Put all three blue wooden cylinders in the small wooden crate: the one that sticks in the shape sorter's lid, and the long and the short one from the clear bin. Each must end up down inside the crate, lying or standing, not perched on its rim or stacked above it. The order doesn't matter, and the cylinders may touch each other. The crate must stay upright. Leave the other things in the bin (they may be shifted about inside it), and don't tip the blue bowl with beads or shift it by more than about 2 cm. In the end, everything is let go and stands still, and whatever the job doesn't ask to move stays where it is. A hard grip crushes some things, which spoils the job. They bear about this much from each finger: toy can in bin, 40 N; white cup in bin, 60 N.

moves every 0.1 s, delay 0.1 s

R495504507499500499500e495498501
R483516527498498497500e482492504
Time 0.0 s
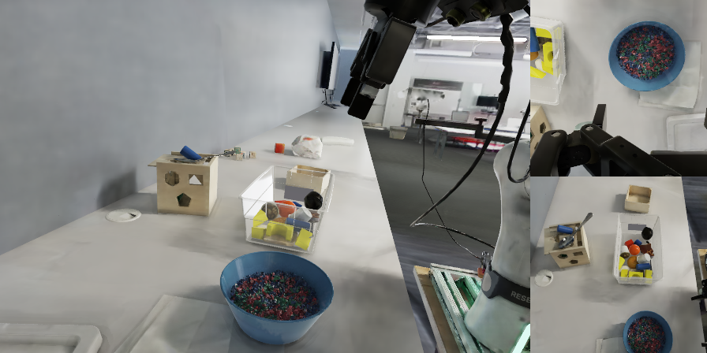C517 R529511352474596512487509401088e663456364

R468535557496497494500e463484509
R456559592494495491500e442478515
R463551579496496492500e448481512
R466568596495495491500e436481517
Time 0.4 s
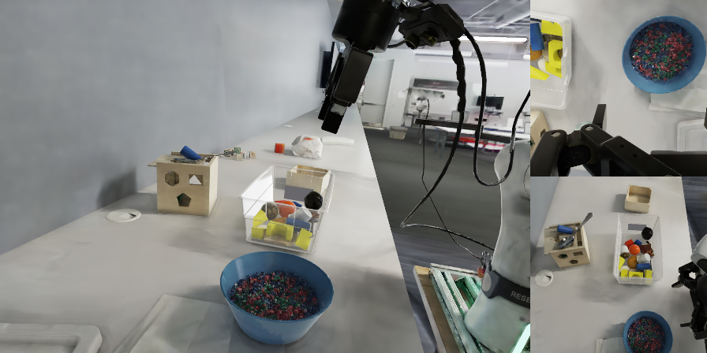C517 R522520367479597507489505401088e656453366

R475581609496495491500e430485523
R484563586498495494500e446490519
R496574597498496493500e442493523
R508577597499495492500e443497525
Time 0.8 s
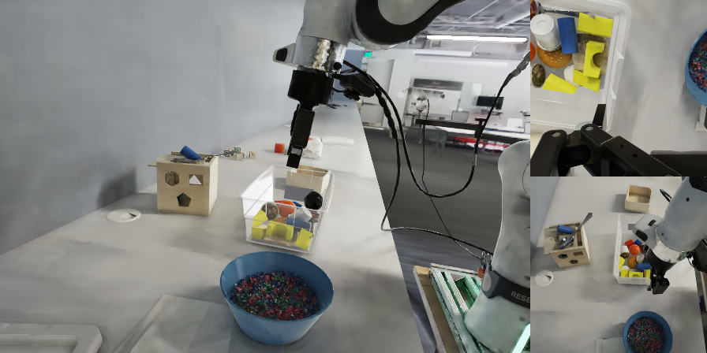C517 R516542396487599501492500400088e639448372

R518576595500495492500e447500526
R518561577500496494500e457501522
R511537546501497497500e473502514
R502515520501497499500
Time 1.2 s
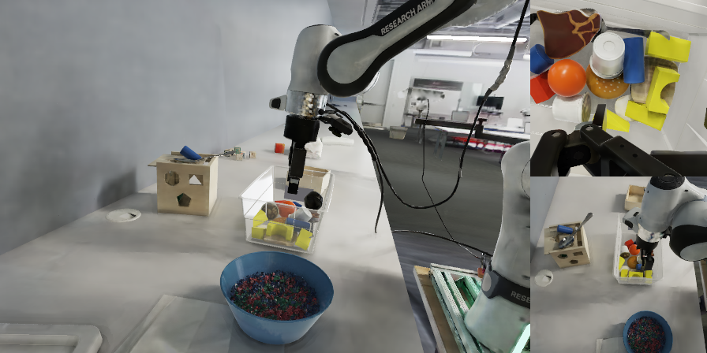C517 R521563422494600499494499400088e625448379

R498501506502497500500
R497495503502497501500
R497495503
R497495503
